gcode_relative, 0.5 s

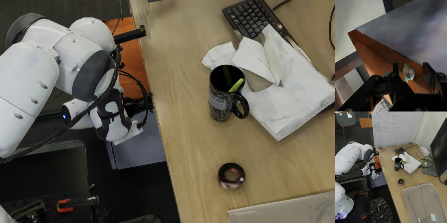R 426 477 -216, 79 32 -52, -60 22 -77, 43. Camera 318 -324 1011, 10 53 -84, 98 -19 0

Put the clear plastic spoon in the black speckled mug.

G91 G1 X5.7 Y2.3 Z-3.8 A0.0 B0.0 C0.0 S42.1
